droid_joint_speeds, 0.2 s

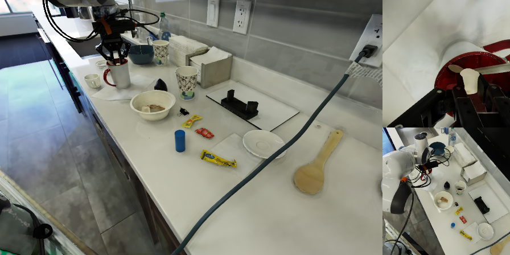R joints 5 27 21 -105 -13 130 -26, 584 262 93, 0 -1 -100, -86 50 0, 18. Camera 80 -399 393, 66 40 -64, 51 -86 0

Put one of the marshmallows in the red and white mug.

[-0.03, 0.00, 0.03, -0.01, -0.03, 0.01, 0.01, 0.79]
